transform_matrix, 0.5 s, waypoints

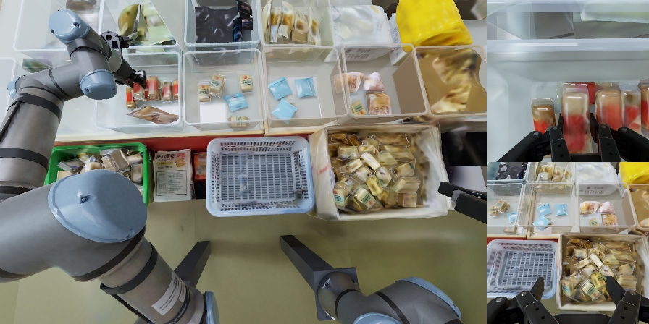R 374 -360 424, 47 1 -88, 2 -100 0, 87. L 841 423 45, 14 0 -99, 1 -100 0, 39. Camera 381 37 728, 17 -4 -98, -6 -100 3
right matrix: 0.883 0.015 0.470 0.374 0.013 -1.000 0.009 -0.360 0.470 -0.002 -0.883 0.424; gripper: 0.087
left matrix: 0.990 0.010 0.144 0.841 0.010 -1.000 0.000 0.423 0.144 0.001 -0.990 0.045; gripper: 0.039

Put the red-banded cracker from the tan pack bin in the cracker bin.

left matrix: 0.990 0.006 0.141 0.843 0.006 -1.000 -0.001 0.426 0.141 0.002 -0.990 0.031; gripper: 0.047
